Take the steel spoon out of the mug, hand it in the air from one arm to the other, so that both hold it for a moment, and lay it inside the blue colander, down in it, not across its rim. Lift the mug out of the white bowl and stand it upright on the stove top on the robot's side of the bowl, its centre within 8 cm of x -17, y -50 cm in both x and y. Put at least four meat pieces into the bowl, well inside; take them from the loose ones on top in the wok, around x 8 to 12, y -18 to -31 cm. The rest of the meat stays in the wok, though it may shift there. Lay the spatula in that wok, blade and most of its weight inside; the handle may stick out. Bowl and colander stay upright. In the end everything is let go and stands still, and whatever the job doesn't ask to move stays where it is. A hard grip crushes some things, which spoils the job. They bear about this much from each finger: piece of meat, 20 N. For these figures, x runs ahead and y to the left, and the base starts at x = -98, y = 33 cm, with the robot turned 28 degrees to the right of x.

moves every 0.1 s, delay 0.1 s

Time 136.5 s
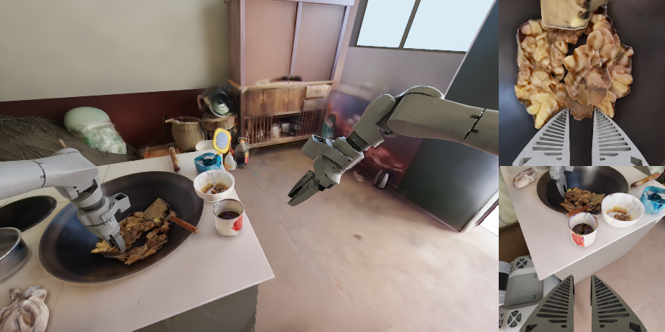C534 R537615370447585509516500599030e621547291 L381674365493599509590510458037e395538294 E500533

hold
hold
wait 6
L499495499
L498490498
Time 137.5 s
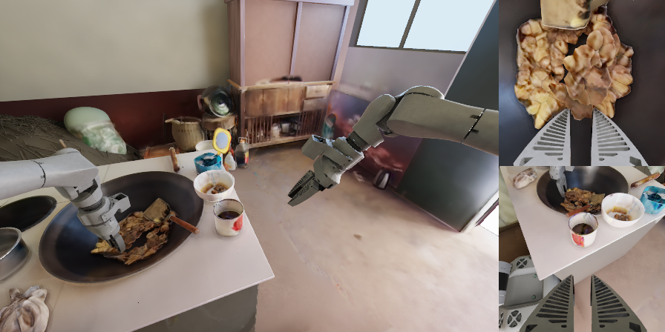C534 R537615370447585509516500599030e621547291 L381673365493599509590510458036e395537293 E500533

L498478498
L498468499
L509454511502501499500
L521445520504502498500
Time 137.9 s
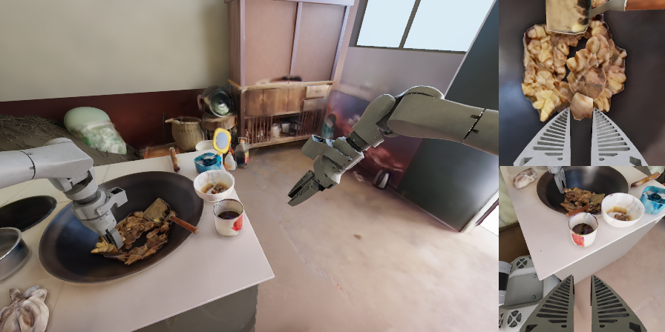C534 R537615370447585509516500599030e621547291 L383662365494599509590509458036e393532291 E500533

L533446531506503497500
L541451535506503496500
L548457538507503495500
L550461539507503495500
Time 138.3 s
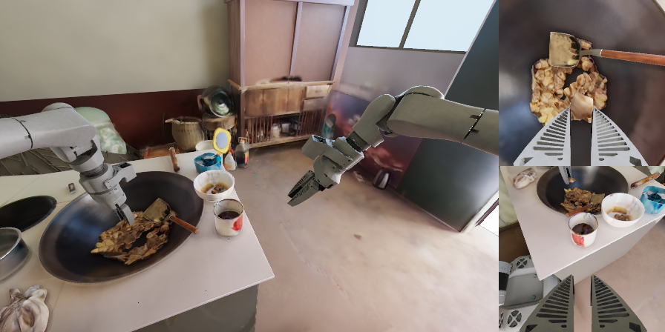C534 R537615370447585509516500599030e621547291 L399642378501598517589507456036e394525292 E500533

L552469539507504494500
L554473541508504494500
L555482543508504494500
L557490543508505494500e520500521
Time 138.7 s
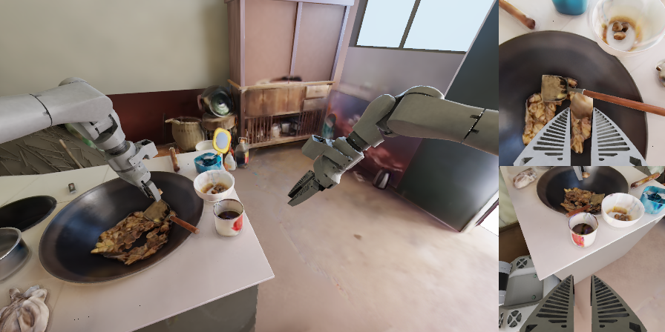C534 R537615370447585509516500599030e621547291 L421631395510596527588504452036e399523297 E500533

L559496544508505493500
L559495547509505493500
L561499546509505493500
L561502543508504493500
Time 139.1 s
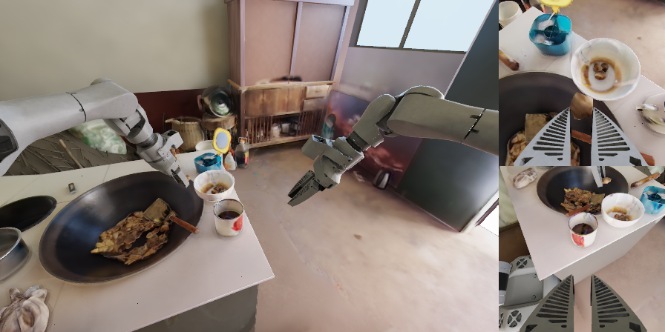C534 R537615370447585509516500599030e621547291 L444629412521590537585502447036e409526306 E500533

L557514540507504493500
L553526537506504494500
L537538525504502498500
L525544514e532528513
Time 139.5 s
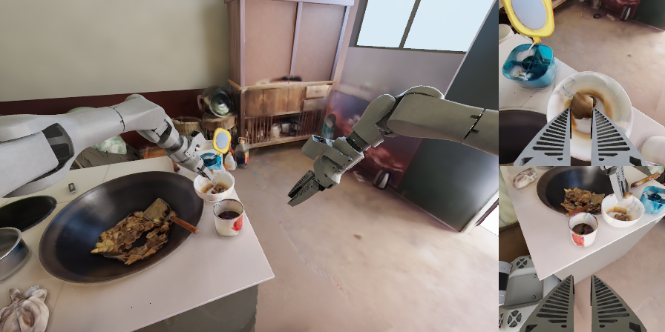C534 R537615370447585509516500599030e621547291 L463637427530585543583500444036e421532313 E500533

L511537505
L506529499
L501514500
L500506500
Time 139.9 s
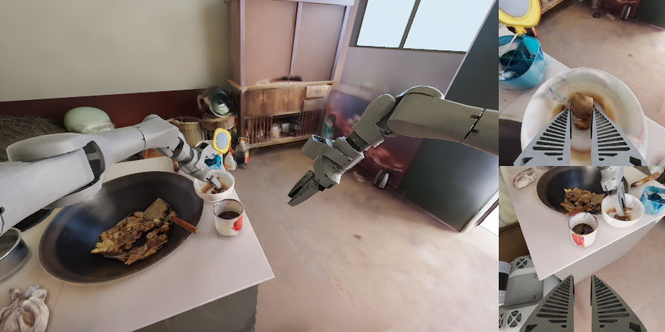C534 R537615370447585509516500599030e621547291 L466648428530585543583500444036e428538316 E500533

hold
hold
hold
hold
hold
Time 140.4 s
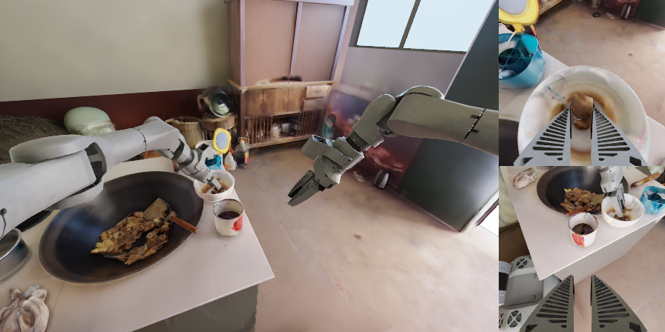C534 R537615370447585509516500599030e621547291 L466648428530585543582500443036e428539316 E500533

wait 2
L500500500500500499513
L500500500500500499513
L499500500500500500508
hold
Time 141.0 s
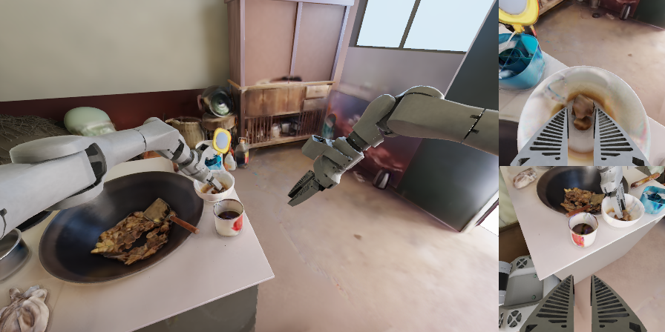C534 R537615370447585509516500599030e621547291 L466648428530585544582500443048e428539316 E500533

hold
hold
L498491498
L497483495
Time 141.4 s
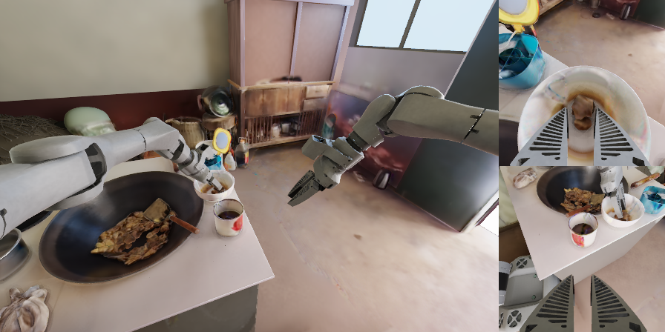C534 R537615370447585509516500599030e621547291 L466647428530585544582500443048e426538315 E500533

L495467491
L492457488
L489452488
L489453488
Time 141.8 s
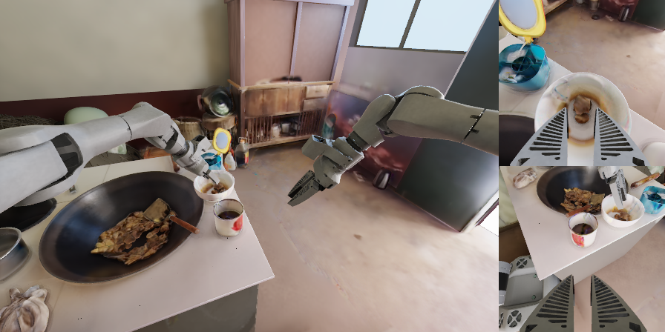C534 R537615370447585509516500599030e621547291 L463633424530585544582500443048e417533312 E500533

L492464491
L495475494
L499488496
L501495498
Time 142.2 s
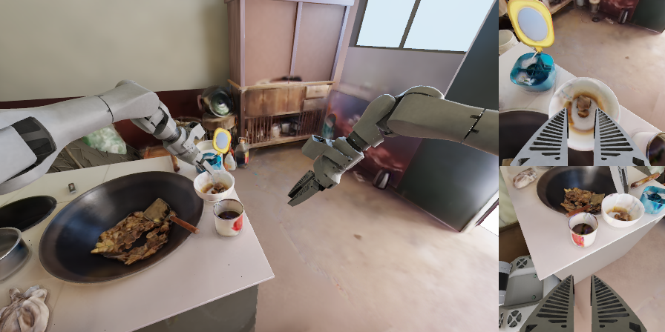C534 R537615370447585509516500599030e621547291 L461622421530585544582501443048e412528309 E500533

L502499498
L502499499
L502499499
hold
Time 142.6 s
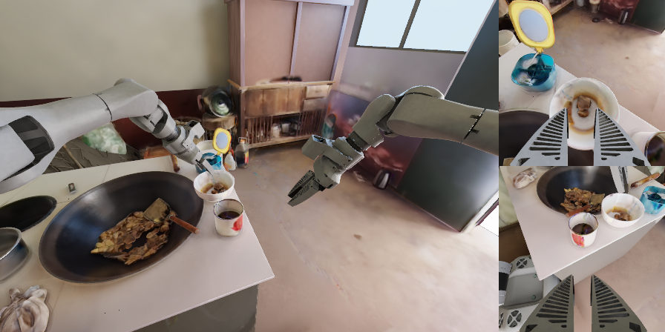C534 R537615370447585509516500599030e621547291 L461622421530585544582500443048e412528309 E500533

hold
hold
hold
hold
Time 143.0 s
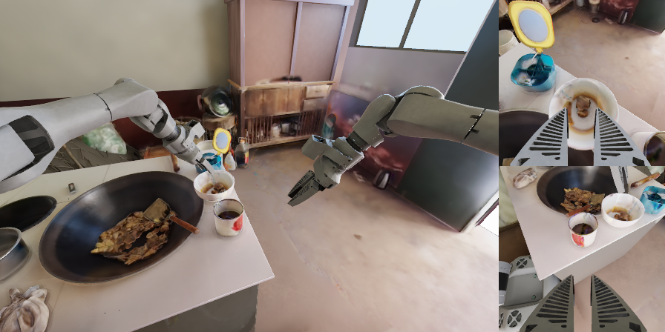C534 R537615370447585509516500599030e621547291 L461622421530585544582500443048e412528309 E500533

hold
hold
hold
hold
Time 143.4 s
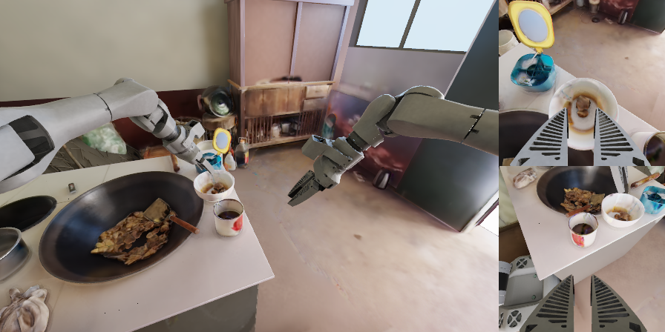C534 R537615370447585509516500599030e621547291 L461622421530585544582500443048e412528309 E500533

hold
hold
hold
hold
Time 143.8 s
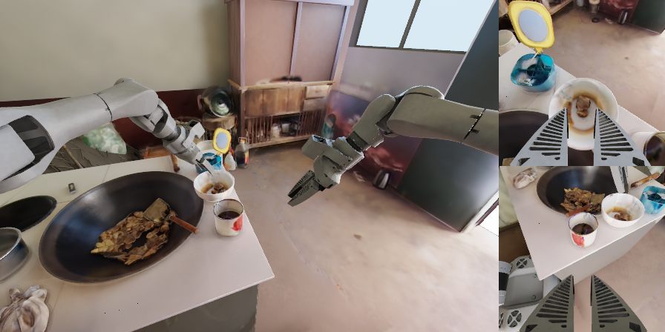C534 R537615370447585509516500599030e621547291 L461622421530585544582500443048e412528309 E500533

done
